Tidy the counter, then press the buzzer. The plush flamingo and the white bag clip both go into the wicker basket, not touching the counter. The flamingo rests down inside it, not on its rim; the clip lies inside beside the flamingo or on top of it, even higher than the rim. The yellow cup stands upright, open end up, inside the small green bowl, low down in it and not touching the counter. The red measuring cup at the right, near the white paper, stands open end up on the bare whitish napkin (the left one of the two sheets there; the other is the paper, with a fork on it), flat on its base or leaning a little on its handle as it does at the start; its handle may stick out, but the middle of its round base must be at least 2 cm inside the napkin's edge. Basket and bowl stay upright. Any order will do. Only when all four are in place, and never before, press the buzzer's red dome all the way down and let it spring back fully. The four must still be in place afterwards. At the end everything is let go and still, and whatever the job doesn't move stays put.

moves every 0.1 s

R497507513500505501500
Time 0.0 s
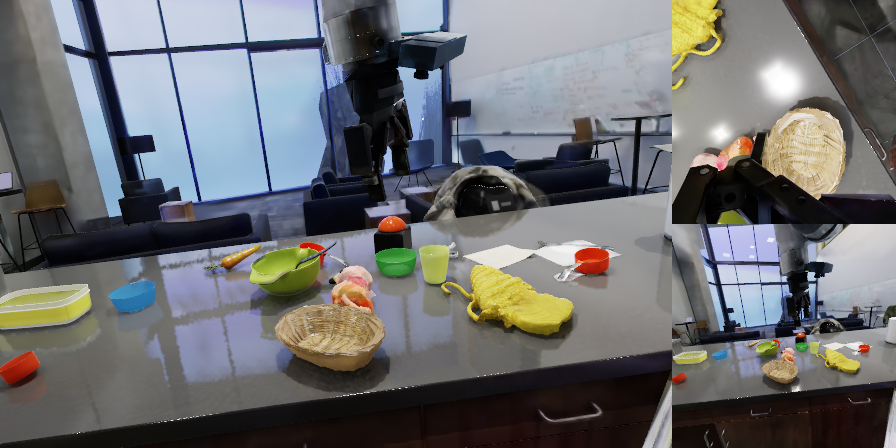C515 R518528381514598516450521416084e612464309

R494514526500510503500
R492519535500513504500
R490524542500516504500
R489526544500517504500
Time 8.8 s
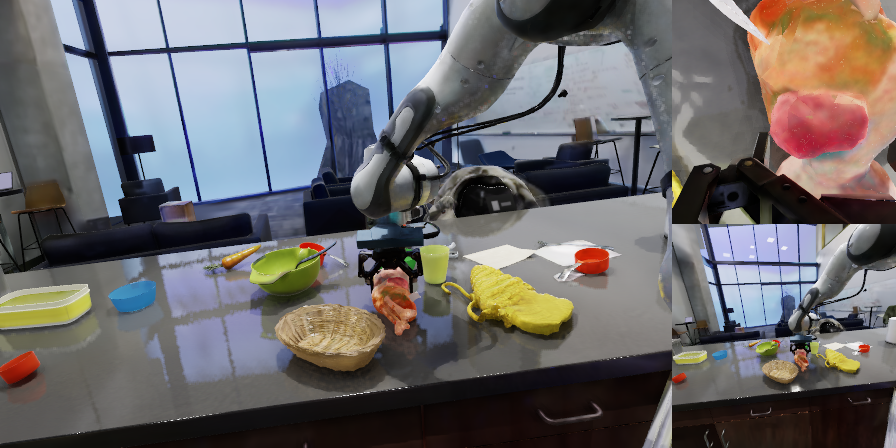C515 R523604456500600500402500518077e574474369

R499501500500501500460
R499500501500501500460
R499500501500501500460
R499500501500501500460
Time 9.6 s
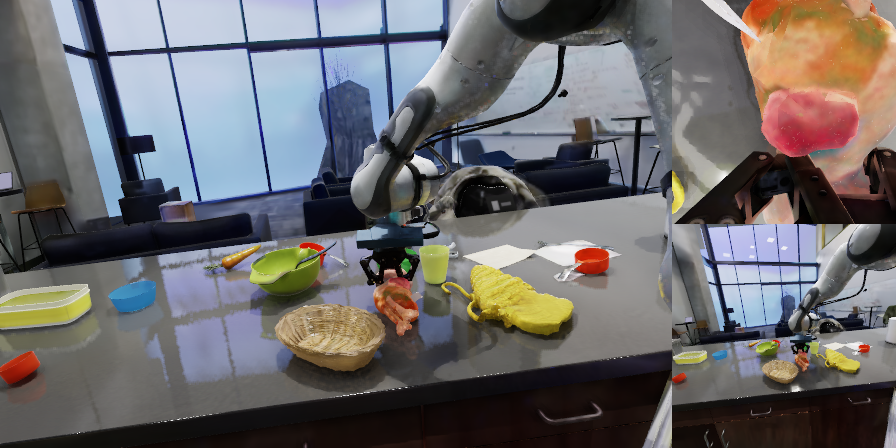C515 R522603456500600500402500518032e574474369

R500501501500500500468
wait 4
R498478499499496499490
R497456498499493498490
R488441487497485497490
R481432476496479496490
R476443466496476495490
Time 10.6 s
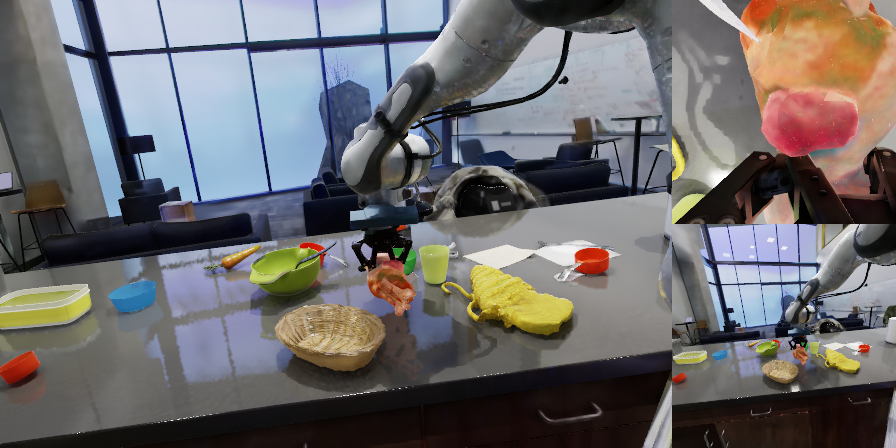C515 R518590453501600497400501507032e575471365

R475458462496477495490
R476472463497478495490
R477482464496479495490
R477487465496479495490
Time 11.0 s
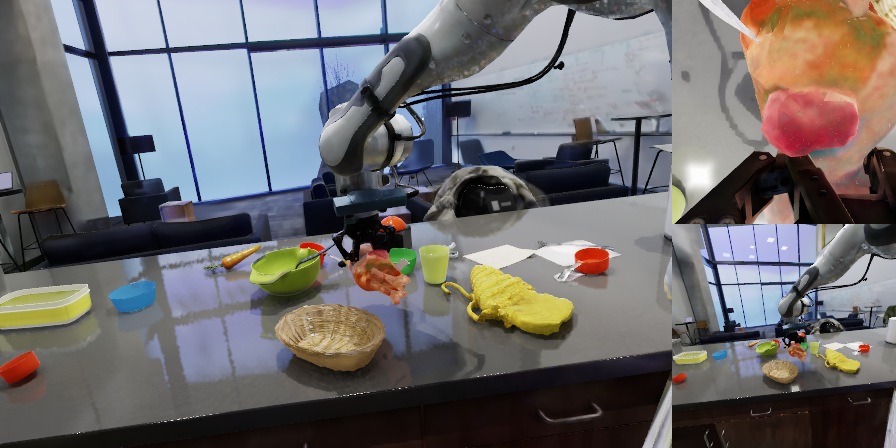C515 R508582441504600494401504488032e575468359

R477488467496480495490
R476489466496480495490
R475489466496479495490
R475490467497480495490
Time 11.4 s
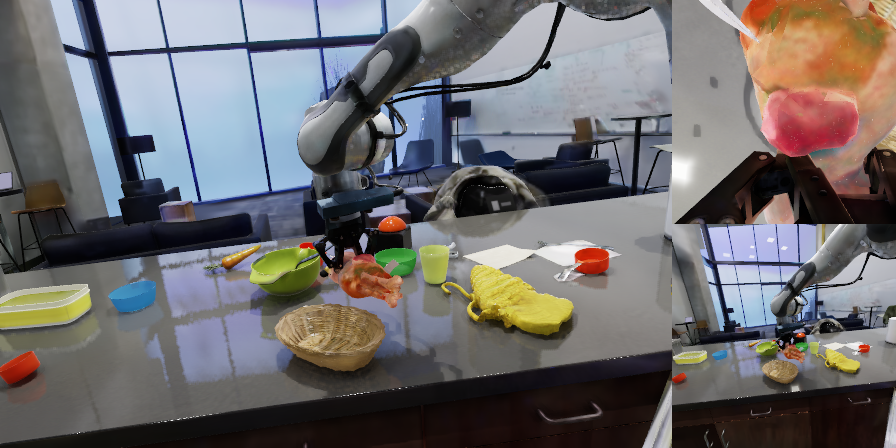C515 R501581432508599491404505473032e573468358

R474492467496480496490
R474494468496480496490
R476496472496481496490
R482497481497485496490
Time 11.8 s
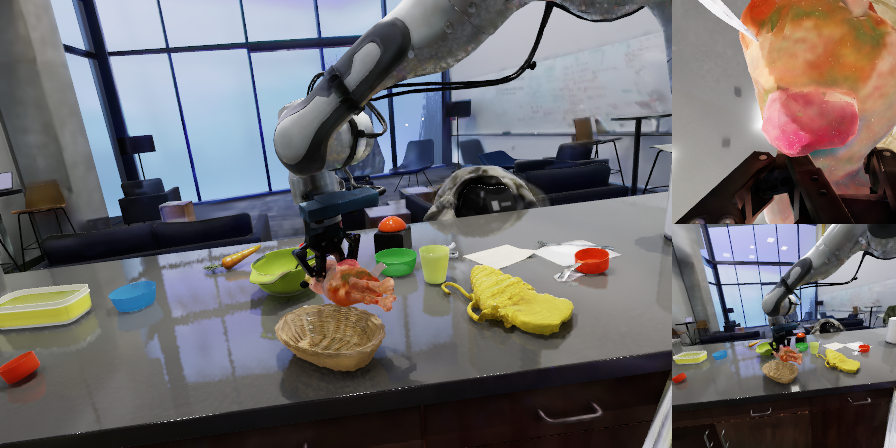C515 R492580419511599489411505456032e571468356

R485500486497486497490
R488503489497487497490
R489504491497488497490
R490504491498489497490
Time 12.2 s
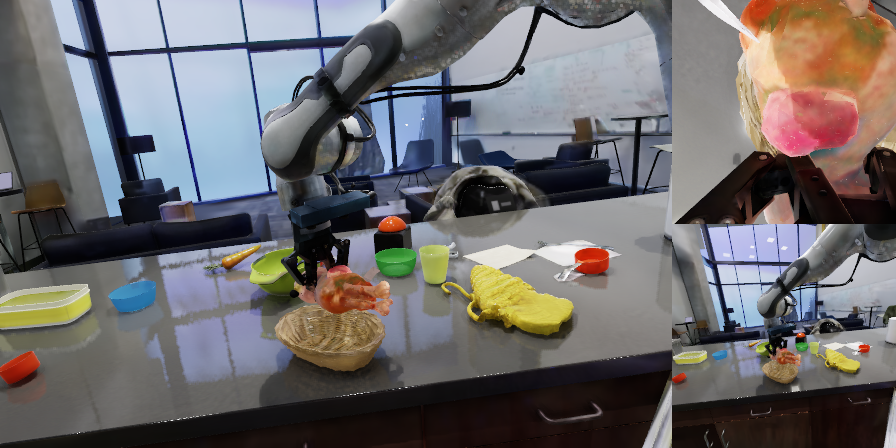C515 R488581415513598488415505448032e569469356

R491502493498491497490
R493501494498491497490
R494500496499492497490
R494500496499492497490
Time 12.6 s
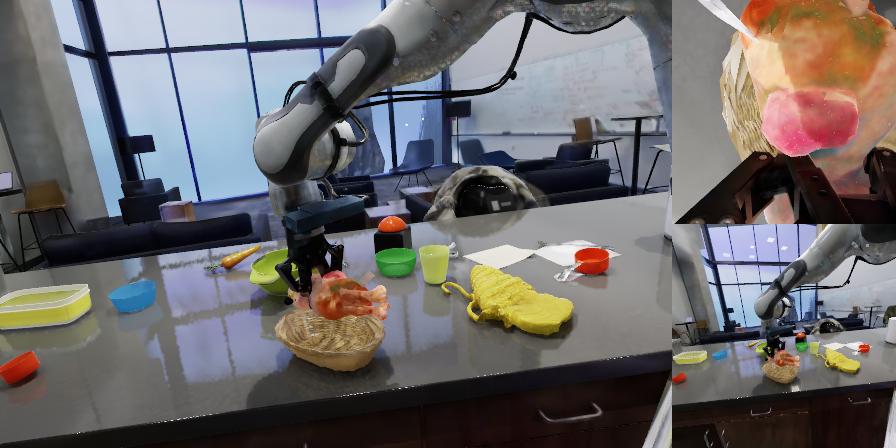C515 R485583412514598487418504443032e567470357

R494500496499492497490
R495500497499493497490
R497499499499494498490
R499498501500495498490
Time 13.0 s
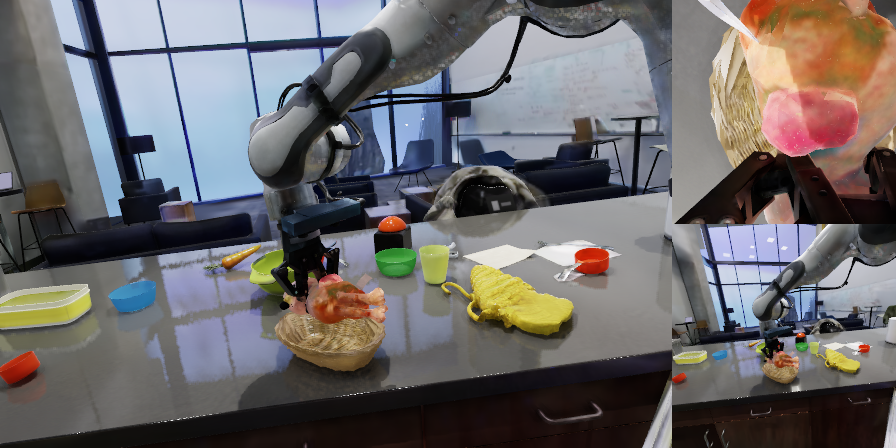C515 R484584410515598486419504441032e566471358

R500497502500495498490
R500496502500496498490
R500496502500496498490
R500497502500497498490
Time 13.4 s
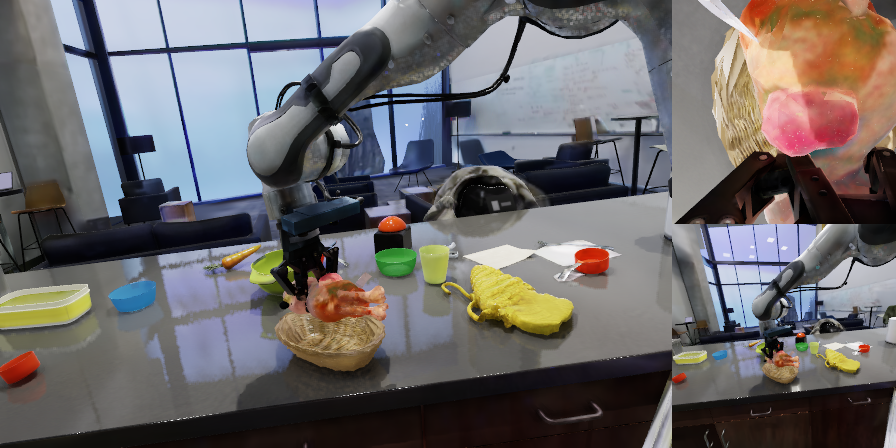C515 R484583411516598486421505439032e566471358

R500498502
hold
R501501502
R501501501
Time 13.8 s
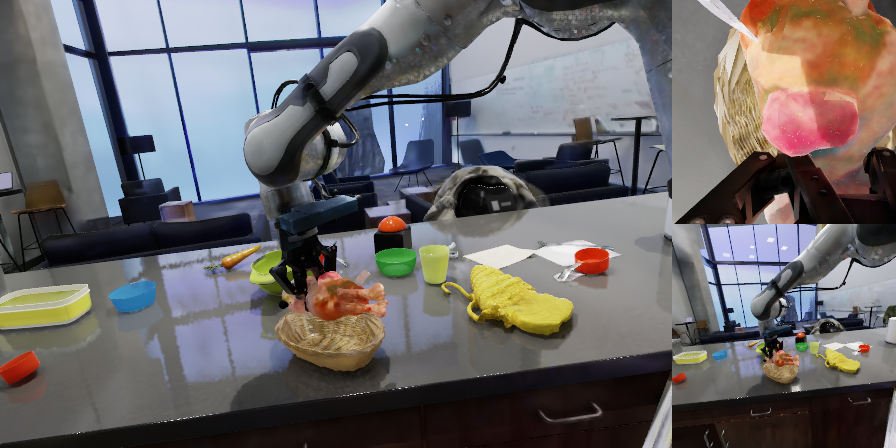C515 R484583411517598487422505438032e565472358

hold
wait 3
R501512499500499500490
R502523499
R502530499
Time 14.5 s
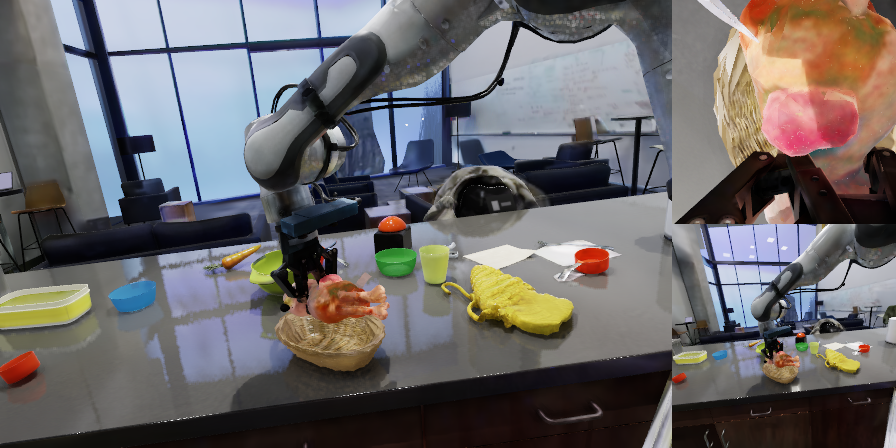C515 R484585411519597486422506437032e564472359

R501527500
R500525500
R500521500
R500519500
